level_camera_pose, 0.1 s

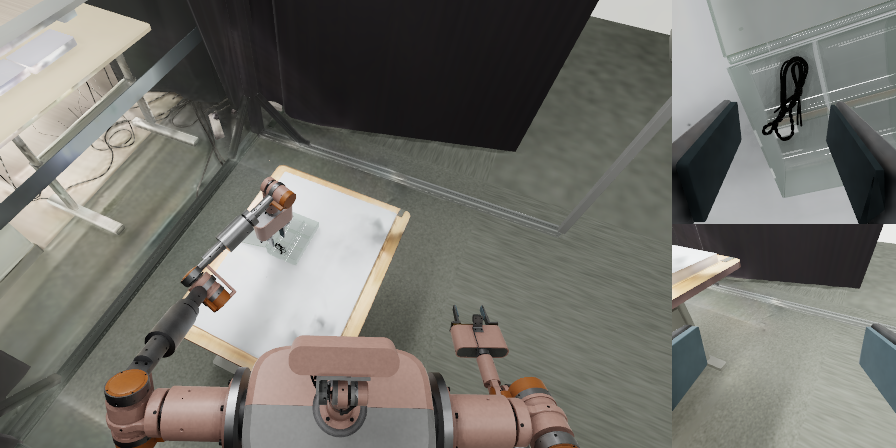R 445 1217 493, 2 34 94, 100 -3 -1, 78. L -177 1226 755, -1 100 0, 68 1 74, 43. Camera 1316, 2 83 55, 100 -2 0
R611804373502534594600497499078 L456806439499600500568501574043

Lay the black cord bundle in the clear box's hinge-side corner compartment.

L455799437499600501568500573060
